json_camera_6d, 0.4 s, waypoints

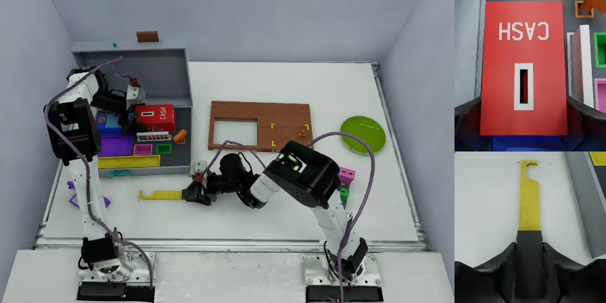R -116 128 1020, -95 14 28, 2 -87 49, 30. L -270 -107 1100, 83 22 51, 6 88 -47, 72. Camera 976, 0 -49 -87
{"right": {"position": [-0.116, 0.128, 1.020], "rotation": [-0.316, -0.470, -0.824, 0.017, -0.871, 0.490], "gripper": 0.030}, "left": {"position": [-0.270, -0.107, 1.100], "rotation": [0.550, -0.423, -0.720, 0.055, 0.879, -0.474], "gripper": 0.072}}

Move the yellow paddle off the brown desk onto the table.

{"right": {"position": [-0.116, 0.129, 1.021], "rotation": [-0.314, -0.470, -0.825, 0.017, -0.872, 0.490], "gripper": 0.055}, "left": {"position": [-0.270, -0.105, 1.103], "rotation": [0.561, -0.414, -0.717, 0.042, 0.879, -0.475], "gripper": 0.088}}
